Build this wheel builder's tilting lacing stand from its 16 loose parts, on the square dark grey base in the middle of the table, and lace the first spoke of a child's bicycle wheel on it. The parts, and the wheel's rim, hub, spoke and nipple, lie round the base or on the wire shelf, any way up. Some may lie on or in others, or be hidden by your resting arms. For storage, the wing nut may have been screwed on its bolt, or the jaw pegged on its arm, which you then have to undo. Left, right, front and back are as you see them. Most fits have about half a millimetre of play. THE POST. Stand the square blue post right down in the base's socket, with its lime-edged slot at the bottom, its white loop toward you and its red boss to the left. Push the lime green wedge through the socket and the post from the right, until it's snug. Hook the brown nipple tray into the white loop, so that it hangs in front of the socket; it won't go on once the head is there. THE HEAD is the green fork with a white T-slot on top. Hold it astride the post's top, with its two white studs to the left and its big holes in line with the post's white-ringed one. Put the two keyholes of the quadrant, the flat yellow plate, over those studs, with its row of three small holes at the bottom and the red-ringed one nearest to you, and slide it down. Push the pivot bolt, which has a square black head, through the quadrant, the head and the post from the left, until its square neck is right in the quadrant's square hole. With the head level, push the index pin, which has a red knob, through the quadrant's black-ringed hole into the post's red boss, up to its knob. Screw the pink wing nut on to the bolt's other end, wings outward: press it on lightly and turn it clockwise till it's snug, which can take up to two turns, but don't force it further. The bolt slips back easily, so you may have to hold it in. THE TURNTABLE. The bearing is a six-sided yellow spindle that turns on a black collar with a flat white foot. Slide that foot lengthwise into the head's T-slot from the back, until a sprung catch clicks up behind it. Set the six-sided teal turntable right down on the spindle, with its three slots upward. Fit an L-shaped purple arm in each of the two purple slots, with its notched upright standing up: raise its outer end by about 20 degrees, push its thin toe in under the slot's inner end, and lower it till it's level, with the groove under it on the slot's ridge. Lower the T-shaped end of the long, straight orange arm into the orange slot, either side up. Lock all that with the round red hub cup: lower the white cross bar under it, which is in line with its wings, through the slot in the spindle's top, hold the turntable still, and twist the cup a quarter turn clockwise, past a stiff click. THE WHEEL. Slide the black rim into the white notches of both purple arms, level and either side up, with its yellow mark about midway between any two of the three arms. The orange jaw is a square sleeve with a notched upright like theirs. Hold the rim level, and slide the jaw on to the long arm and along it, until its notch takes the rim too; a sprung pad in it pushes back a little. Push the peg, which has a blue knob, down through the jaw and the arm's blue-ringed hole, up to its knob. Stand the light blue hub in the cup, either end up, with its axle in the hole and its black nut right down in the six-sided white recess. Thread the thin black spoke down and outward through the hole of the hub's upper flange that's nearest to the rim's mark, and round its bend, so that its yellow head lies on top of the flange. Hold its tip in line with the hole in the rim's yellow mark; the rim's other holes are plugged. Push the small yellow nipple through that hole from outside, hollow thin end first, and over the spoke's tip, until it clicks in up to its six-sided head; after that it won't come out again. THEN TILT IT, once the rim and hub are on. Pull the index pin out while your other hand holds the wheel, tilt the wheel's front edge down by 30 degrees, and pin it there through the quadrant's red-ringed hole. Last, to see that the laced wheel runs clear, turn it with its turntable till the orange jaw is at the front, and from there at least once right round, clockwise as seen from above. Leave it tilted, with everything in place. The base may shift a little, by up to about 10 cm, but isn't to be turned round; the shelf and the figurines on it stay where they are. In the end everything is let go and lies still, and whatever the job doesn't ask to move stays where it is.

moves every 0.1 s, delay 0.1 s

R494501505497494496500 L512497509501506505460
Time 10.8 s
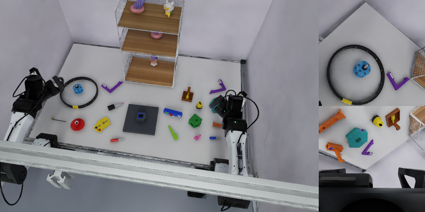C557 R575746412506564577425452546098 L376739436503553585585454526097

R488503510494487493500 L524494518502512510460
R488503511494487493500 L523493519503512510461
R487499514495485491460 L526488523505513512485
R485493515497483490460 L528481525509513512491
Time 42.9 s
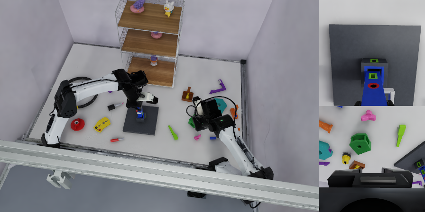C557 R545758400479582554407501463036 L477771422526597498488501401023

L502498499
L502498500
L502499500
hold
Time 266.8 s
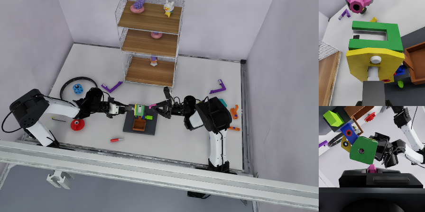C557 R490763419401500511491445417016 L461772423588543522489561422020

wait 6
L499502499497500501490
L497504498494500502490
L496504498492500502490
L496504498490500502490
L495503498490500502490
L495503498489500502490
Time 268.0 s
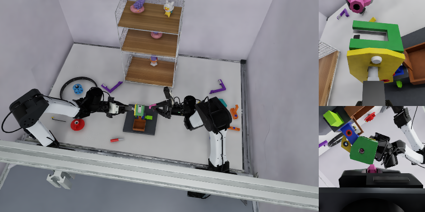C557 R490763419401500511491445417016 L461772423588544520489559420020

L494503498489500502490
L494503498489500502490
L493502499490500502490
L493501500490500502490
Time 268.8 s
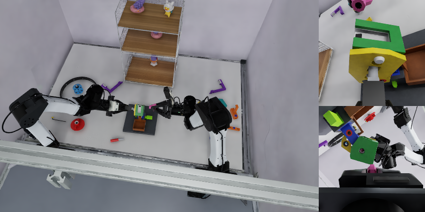C557 R490763419401500511491445417016 L461772423587547515488551415020

L493501500495500501490
L493502500495500501490
L493502500495500501490
L493502500495500501490
L496501500497500501490
L499501500499500500490
L501501500
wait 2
L500501502
L500501502
L500501502
L500501502
L500501502
L500501502
L494508510500495504490
L490516517500490507490
L495508518502491504490
L501499518504492501490
L502499518504492501490
L503499518504492501490
L501500526505488502490
L499500533506485502490
L494511532504484506490
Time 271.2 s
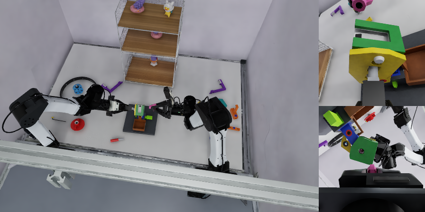C557 R490763419401500511491445417016 L461772423587547516488551415020

L489522530502482510490
L495512527503485506490
L501502525505488502490
L501507515501492503490
L502512505498496504490
L497524497494497508490
L492537490490498513490
L491539489490498513490
L496526495494498509490
L500513502498497504490
L501506511501494503490
L501499520504491501490
L498506518503491503490
L496511516501491505490
L494515515500491506490
L493518514500491507490
L492521513499491508490
L491523513498491509490
L490526512498491510490
L489528511497491511490
L488531510496491512490
L488530510496491511490
L488530510496491511490
L488530510496491511490
L488530510496491511490
L500500500500500500490
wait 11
L501497502501500499490
L501492502502500497490
L500492502502500497490
L498493502502500498490
L497493502502500498490
L496493502502501498490
L494493501502501498490
L493493502502501498490
L492493502502500498490
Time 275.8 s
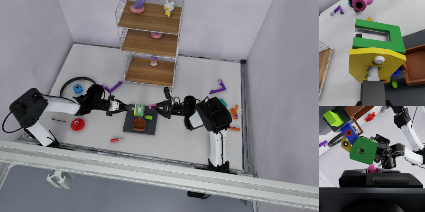C557 R490763419401500511491445417016 L461772423587547515488550414020

L492493502502500498490
L492493502502500498490
L492493502502500498490
L492493502502500498490
L492493502502500498490
L492493502502500498490
L492493502502500498490
L492493502502500498490
L492493502502500498490
L500500500500500500490
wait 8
L499500501504500498490
L501500500508500497490
L503501500513500495490
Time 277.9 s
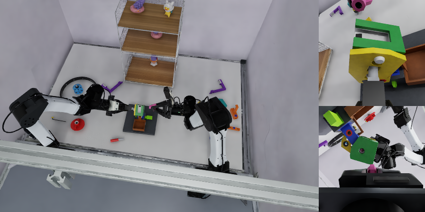C557 R490763419401500511491445417016 L461772423587547515487550415020

L504501501517499494490
L505501501519499494490
L505500501519499494490
L505500501509499496490
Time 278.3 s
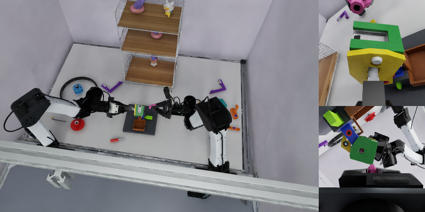C557 R490763419401500511491445417016 L462773423589541519490560421020

L504500501500499497490
L504500501492499499490
L505500501488500499490
L506500501494500499490
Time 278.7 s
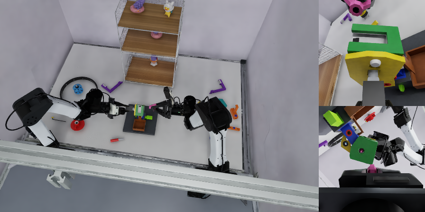C557 R490763419401500511491445417016 L462773423590539520491562422020

L506500500502500497490
L506500499509500496490
L505500501514499495490
L504500501508499497490
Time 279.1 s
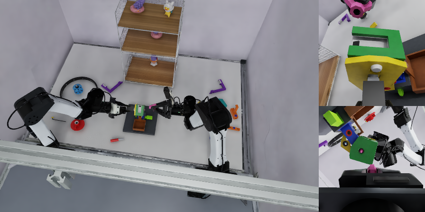C557 R490763419401500511491445417016 L464773423590539519491561421020

L504500501500499498490
L504499500502499499490
L505499500506499499490
L505499500506499500490
L505499500506498500490
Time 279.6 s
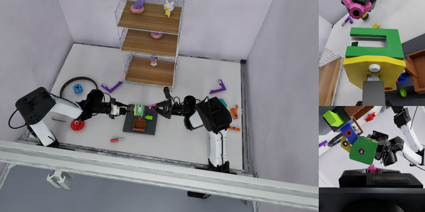C557 R490763419401500511491445417016 L464773423591537521491564424020

L504499500505498500490
L504499500504498500490
L504499500504498500490
L503499500504498500490
